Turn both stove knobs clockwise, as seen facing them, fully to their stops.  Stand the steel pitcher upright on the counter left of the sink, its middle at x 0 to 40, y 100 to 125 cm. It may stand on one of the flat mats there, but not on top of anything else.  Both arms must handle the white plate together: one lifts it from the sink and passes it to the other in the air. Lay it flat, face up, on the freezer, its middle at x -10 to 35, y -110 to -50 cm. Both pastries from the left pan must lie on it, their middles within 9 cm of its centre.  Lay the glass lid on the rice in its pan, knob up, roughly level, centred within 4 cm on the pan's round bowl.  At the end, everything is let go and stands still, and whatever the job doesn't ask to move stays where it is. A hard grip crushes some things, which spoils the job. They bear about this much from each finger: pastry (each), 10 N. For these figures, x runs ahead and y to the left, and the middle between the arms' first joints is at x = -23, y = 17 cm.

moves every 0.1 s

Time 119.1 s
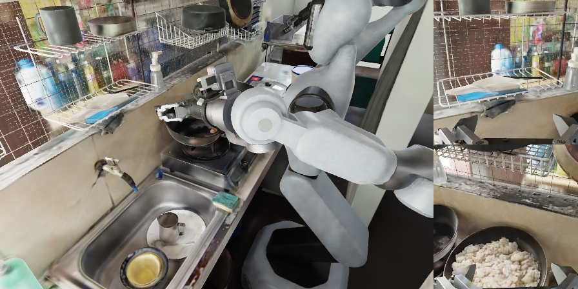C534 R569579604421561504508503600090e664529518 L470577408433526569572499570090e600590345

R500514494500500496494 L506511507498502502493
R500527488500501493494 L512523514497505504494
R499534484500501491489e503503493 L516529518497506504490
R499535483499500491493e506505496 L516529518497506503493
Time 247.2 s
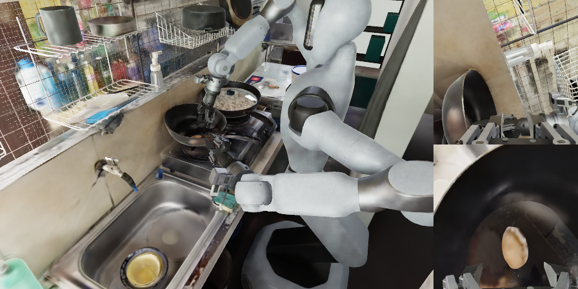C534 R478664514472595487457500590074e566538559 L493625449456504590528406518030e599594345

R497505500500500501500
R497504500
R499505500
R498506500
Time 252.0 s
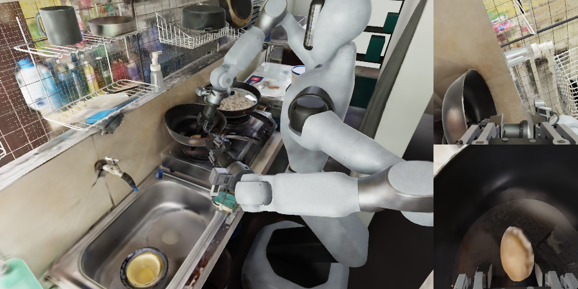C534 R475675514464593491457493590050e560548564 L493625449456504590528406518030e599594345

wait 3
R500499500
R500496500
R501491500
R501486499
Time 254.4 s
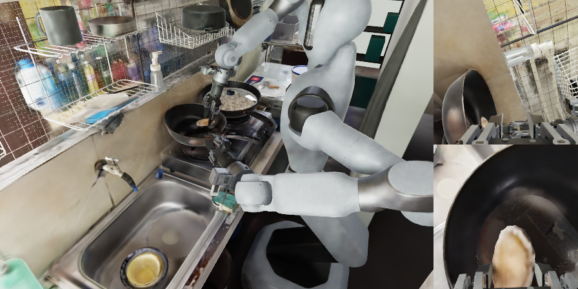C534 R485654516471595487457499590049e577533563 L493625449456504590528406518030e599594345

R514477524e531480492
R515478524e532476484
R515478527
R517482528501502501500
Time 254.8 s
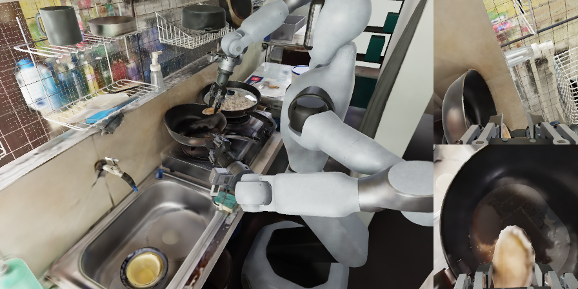C534 R492644526471595487457499590049e590527561 L493625449456504590528406518030e599594345

R517485528e529485488
R519491529500503500495e525482479
R518494534501505500508
R519498533501506499500
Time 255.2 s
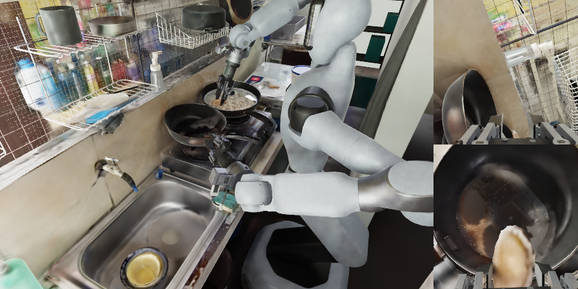C534 R499640538470595488461499592049e601522558 L493625449456504590528406518030e599594345

R519500532500506499500e517490484
R519501531500506500500e514487476
R520501536502506500500
R520501533501506499500
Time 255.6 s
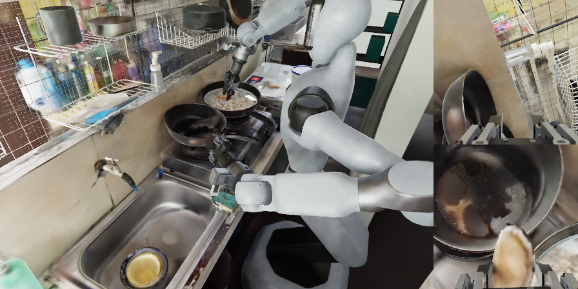C534 R507640550469595491469499595049e607520553 L493625449456504590528406518030e599594345

R519500531500506500500e510493485
R519500532500506500500e506491479
R521501535501506499500
R520501534501506499500
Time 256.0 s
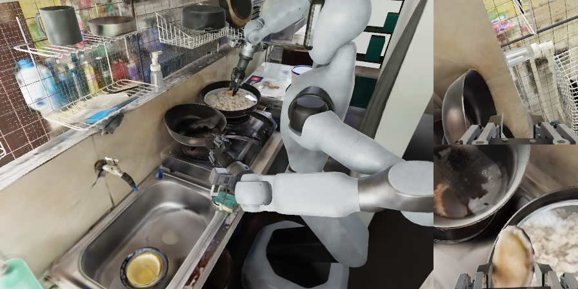C534 R515641563469595493477500597049e612518550 L493625449456504590528406518030e599594345

R519500532500506500500e507497493
R519500531500506500500e504496489
R520500534501507499500
R519500533501506500500
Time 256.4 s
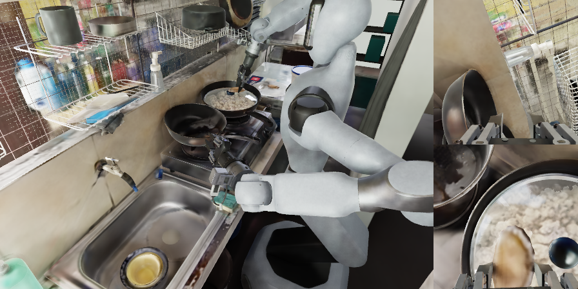C534 R523641575469595495485500599049e615517548 L493625449456504590528406518030e599594345

R518499534501506500500
R518499533500506500500e500499496
R517499534500506500500e497498494
R519500535501506500500
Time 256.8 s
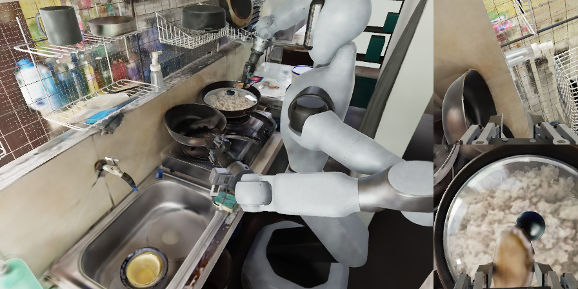C534 R531641588469595497493500600049e617518549 L493625449456504590528406518030e599594345

R519500534501506500500
R519499534501506500500
R518498534501506500500e498500501
R518498534501506500500e495500501
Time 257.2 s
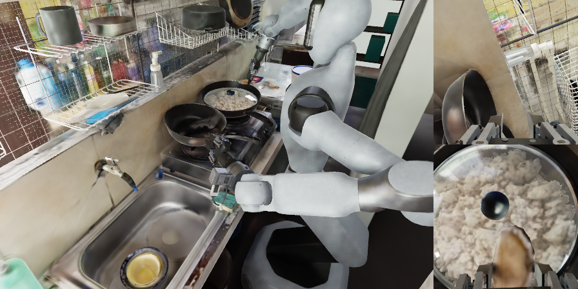C534 R538641601469595500501500600049e618518551 L493625449456504590528406518030e599594345

R520499535501507499500
R520500534500506500500
R520500534500506500500
R519501534501506499500e497503508
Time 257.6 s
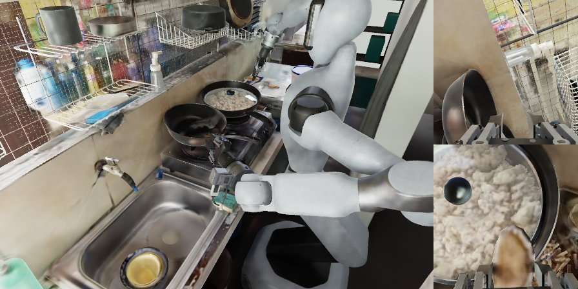C534 R546641613469595502509501600049e619520554 L493625449456504590528406518030e599594345

R519501534501506499500e495503508
R520503534501506500500
R520504534501506500500
R519506533500506499500
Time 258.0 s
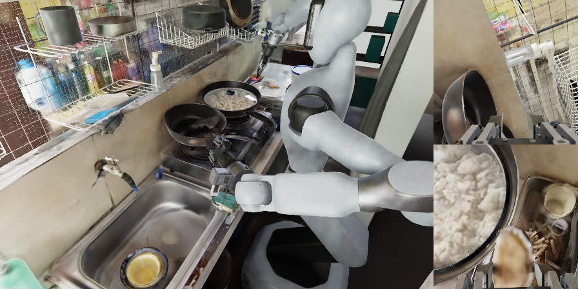C534 R554642626470595505518500598049e619522558 L493625449456504590528406518030e599594345

R519506534501506499500
R520508534501506499500
R519509533501506500500
R519511532501506500500
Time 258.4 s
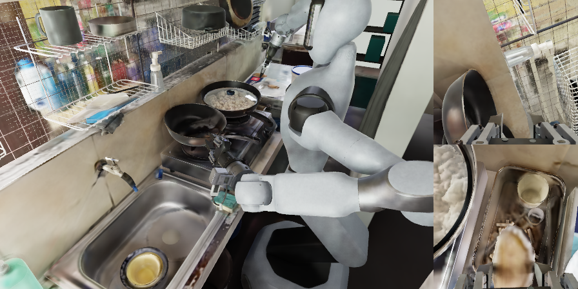C534 R561646638471595508526500597049e619526565 L493625449456504590528406518030e599594345

R519511532501505499500
R519512533501505499500
R518513532500506499500
R518515531500506499500
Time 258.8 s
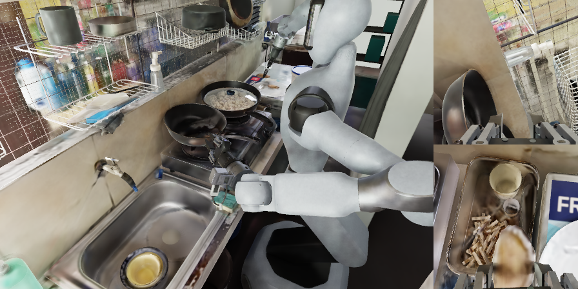C534 R568651651472596510533500594049e619531573 L493625449456504590528406518030e599594345

R517515531501505500500
R518515531501505500500
R518514532501506499500
R518514532501506499500
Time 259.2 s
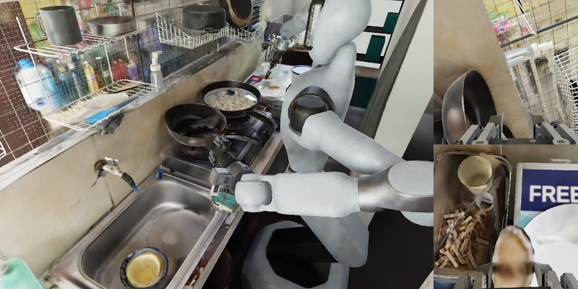C534 R575658662473596512540500592049e620538580 L493625449456504590528406518030e599594345

R517515531501505499500
R516518529500505500500
R515519528500504500500
R510511518
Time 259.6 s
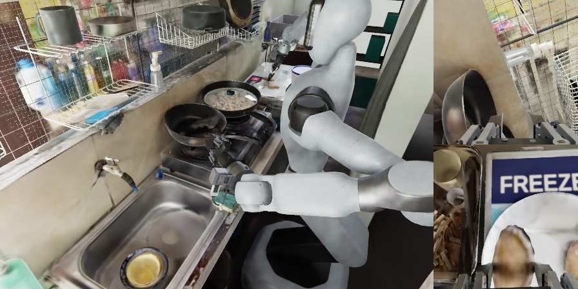C534 R581665672474596513546500589049e620547587 L493625449456504590528406518030e599594345

R507511514501501499500
R506515514
R509519513501502499500
R505509509
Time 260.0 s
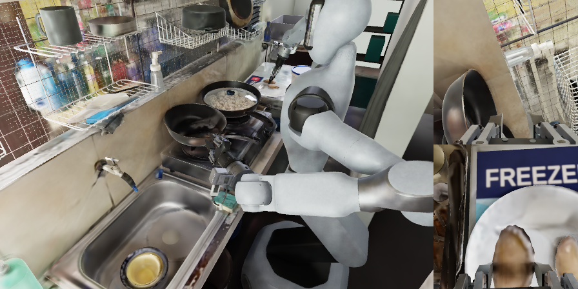C534 R584671677475596514547500588049e620552591 L493625449456504590528406518030e599594345

R502506507
R503508508
R504510507
R503508506
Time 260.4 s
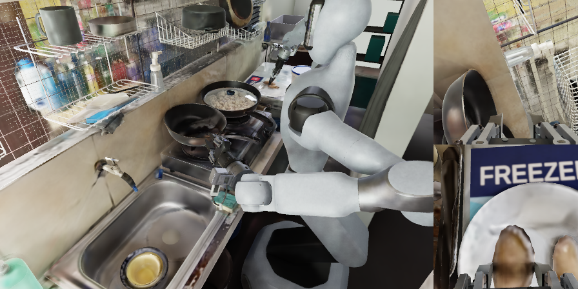C534 R584675678475596514548500588049e620555593 L493625449456504590528406518030e599594345

R502506505
R503505505
R503504505
R502504505
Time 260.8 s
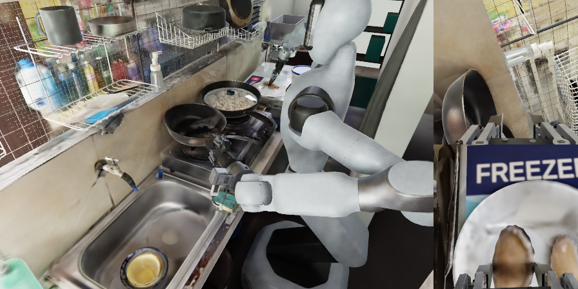C534 R585677679475596514548500588049e620556594 L493625449456504590528406518030e599594345

R502505504
R502503504
R502501503
R501500503
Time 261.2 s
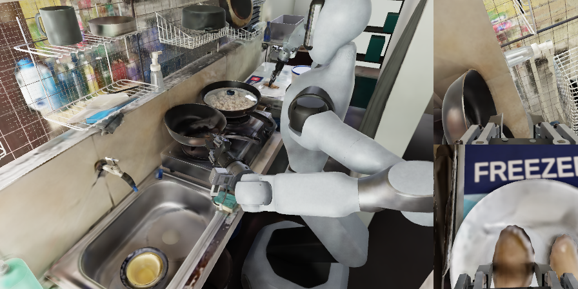C534 R585678680475596514548499588049e620557594 L493625449456504590528406518030e599594345

R501500502
R502500502
R502499502
R502500502
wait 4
R500507500
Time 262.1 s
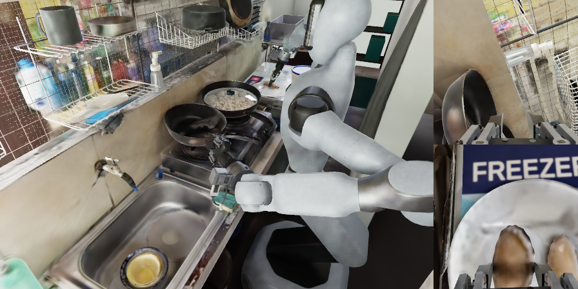C534 R585678681475596515548499588049e620558595 L493625449456504590528406518030e599594345

R500515500
R499519499
R499518499
R498510500500500501515
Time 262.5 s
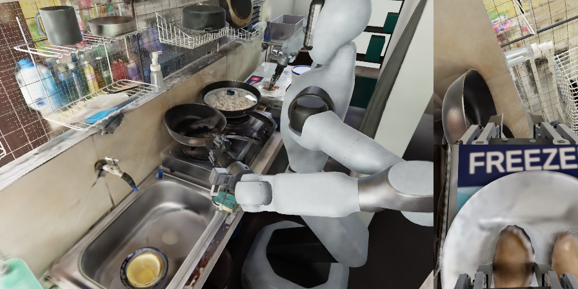C534 R585685680475596515547499588051e620561596 L493625449456504590528406518030e599594345

R499503500499500501515
R498499501500500500511
hold
hold
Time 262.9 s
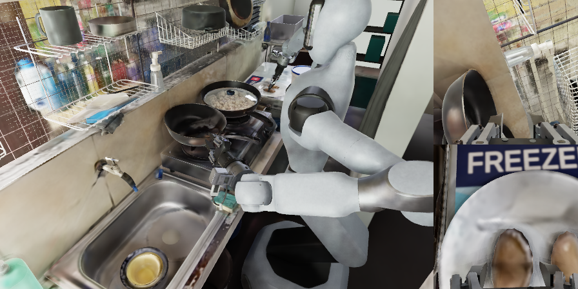C534 R585686681475596515548499588064e620562597 L493625449456504590528406518030e599594345

R499500498
hold
R501487498
R503474498
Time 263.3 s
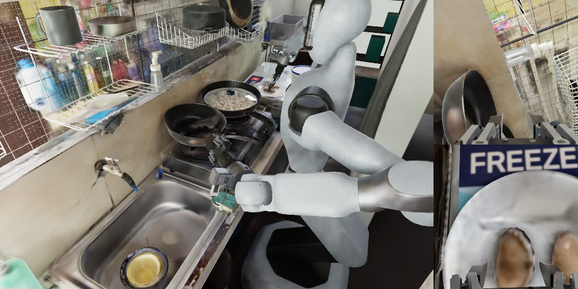C534 R586682680475596515548499588064e620560595 L493625449456504590528406518030e599594345

R504467498
R507469495
R509471492
R510472490
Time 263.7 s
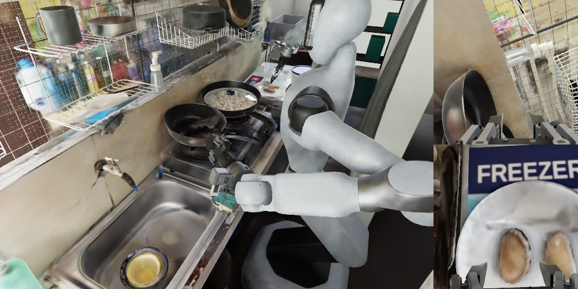C534 R588669678475596515548499588064e622551590 L493625449456504590528406518030e599594345

R511473488
R512473488
R512473488
R512473488
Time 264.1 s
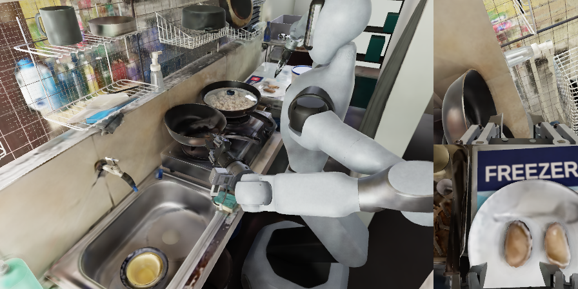C534 R592658673475596515548499588064e623543584 L493625449456504590528406518030e599594345

R507485492
R503496497
R501502498
hold
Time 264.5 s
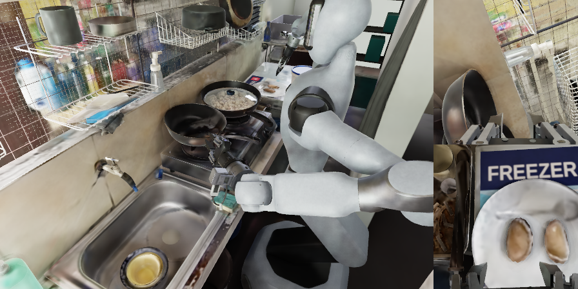C534 R593655672475596515548499588064e624541582 L493625449456504590528406518030e599594345

hold
hold
hold
hold
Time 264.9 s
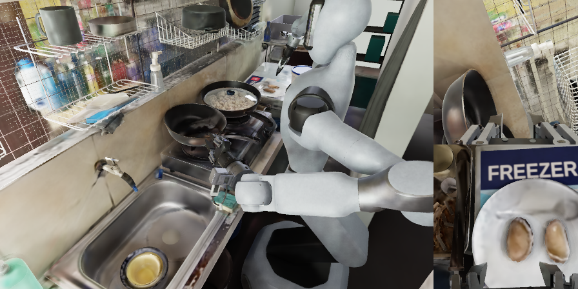C534 R593655672475596515548499588064e624541582 L493625449456504590528406518030e599594345

hold
hold
hold
hold
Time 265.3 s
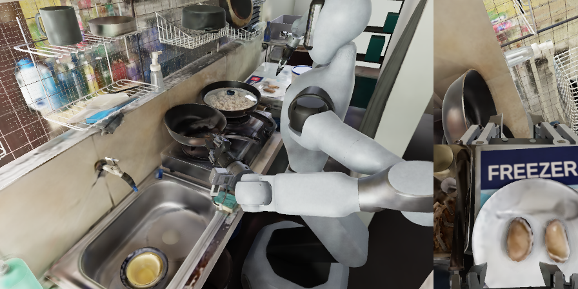C534 R593655672475596515548499588064e624541582 L493625449456504590528406518030e599594345

hold
hold
hold
hold
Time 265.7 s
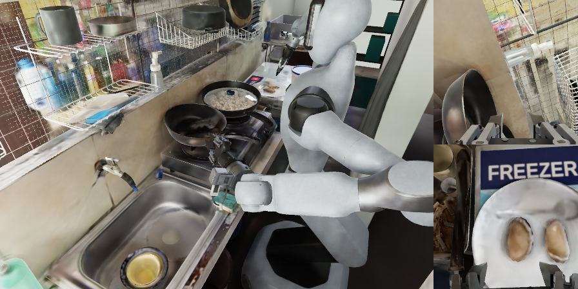C534 R593655672475596515548499588064e624541582 L493625449456504590528406518030e599594345

done
